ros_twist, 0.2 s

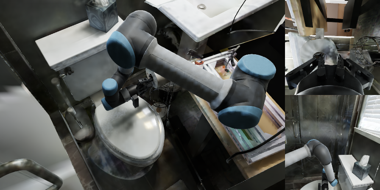R 412 74 208, -20 -98 0, -1 0 -100, 37. Camera -82 593 1162, 41 -37 -84, -67 -74 0

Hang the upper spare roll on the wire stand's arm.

twist: {linear: {x: 0.003, y: 0.000, z: 0.003}, angular: {x: 0.00, y: 0.00, z: 0.00}}
gripper: {position: 0.006}
